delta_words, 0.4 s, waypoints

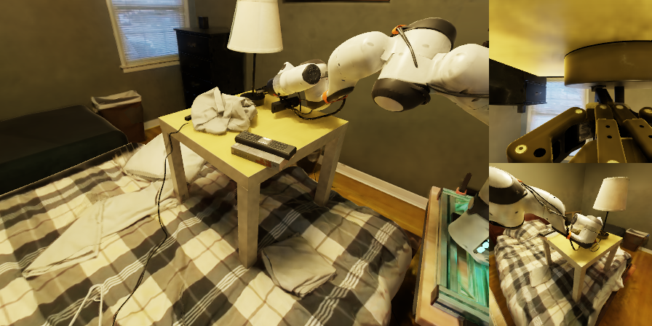R 67 368 1121, -48 44 76, -84 0 -54, 0. Camera 413, 0 56 83, 100 0 0

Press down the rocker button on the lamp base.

R left 2 down 4 away 1 tipaway 0 close 1
